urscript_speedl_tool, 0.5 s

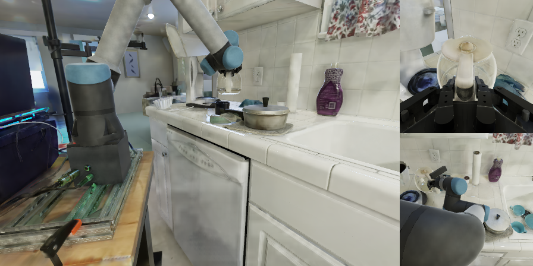R 161 -12 1129, 12 47 87, 99 0 -14, 28. Camera 184, -1 28 96, 100 2 0

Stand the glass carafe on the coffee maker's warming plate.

speedl(in_tool([-0.012, -0.045, 0.038, 0.00, 0.00, 0.00]), a=5)
rq_move(255)
